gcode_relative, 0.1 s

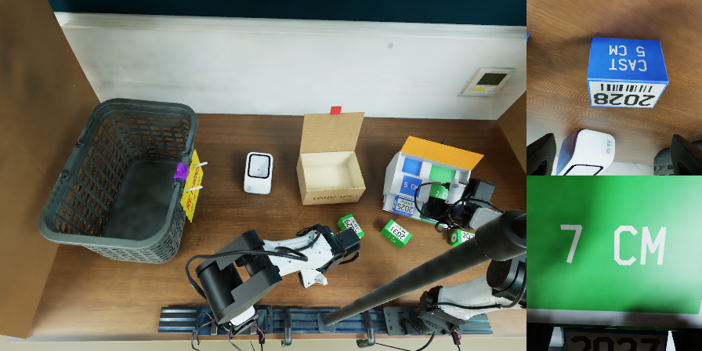R 318 -382 60, 50 -14 -85, -28 -96 -1, 77. L 187 103 90, 46 28 -84, -52 85 0, 75. Camera -119 211 940, 54 -3 -84, 0 -100 4

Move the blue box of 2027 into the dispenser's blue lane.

T1 G91 G1 X0.0 Y0.0 Z0.0 A0.0 B0.0 C0.0 S71.5
T2 G91 G1 X0.0 Y0.0 Z0.0 A0.0 B0.0 C0.0 S75.6
